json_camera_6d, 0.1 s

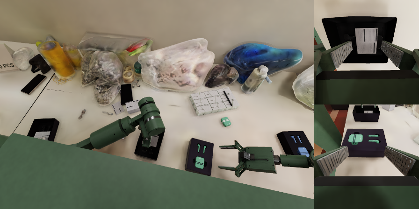R 301 255 725, -74 17 65, 25 -82 51, 85. L -35 178 796, 0 53 85, 26 -82 51, 75. Base. Head 12 58. Camera 828, 0 -53 -85
{"right": {"position": [0.301, 0.255, 0.725], "rotation": [-0.620, -0.542, -0.567, 0.253, -0.823, 0.509], "gripper": 0.085}, "left": {"position": [-0.035, 0.178, 0.796], "rotation": [-0.966, -0.220, 0.138, 0.260, -0.822, 0.507], "gripper": 0.075}, "base": [0.000, 0.000, 0.000], "head": [0.210, 1.013]}

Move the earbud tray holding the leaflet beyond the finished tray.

{"right": {"position": [0.301, 0.255, 0.725], "rotation": [-0.620, -0.542, -0.567, 0.253, -0.822, 0.509], "gripper": 0.085}, "left": {"position": [-0.035, 0.170, 0.786], "rotation": [-0.965, -0.222, 0.138, 0.261, -0.822, 0.505], "gripper": 0.075}, "base": [0.000, 0.000, 0.000], "head": [0.210, 1.013]}
